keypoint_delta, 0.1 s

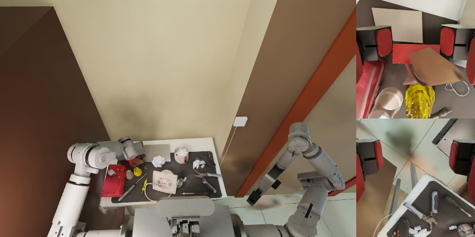R 451 1053 382, -5 100 -6, -77 -8 -64, 106. L -304 1224 696, -9 94 31, 96 0 29, 54. Camera 1259, 1 75 66, 100 -1 0

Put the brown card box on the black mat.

R500500500500500500500500500 L500496500532501510468501492
